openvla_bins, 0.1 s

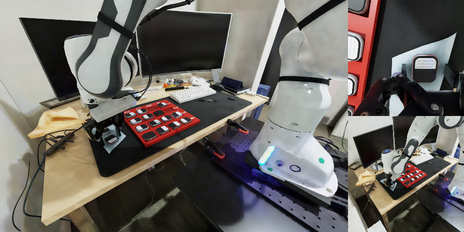R -247 89 531, 0 86 51, -61 40 -68, 66. Camera 368, 1 -86 -52

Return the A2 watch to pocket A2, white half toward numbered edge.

128 128 128 128 128 128 181
